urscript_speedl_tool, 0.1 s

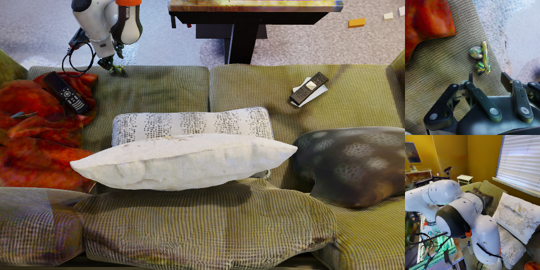R -355 904 794, 2 98 17, 43 -17 89, 59. Camera 982, 0 89 45, 100 0 0

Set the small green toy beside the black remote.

speedl(in_tool([-0.002, 0.004, 0.028, 0.00, 0.00, 0.00]), a=5)
rq_move(83)
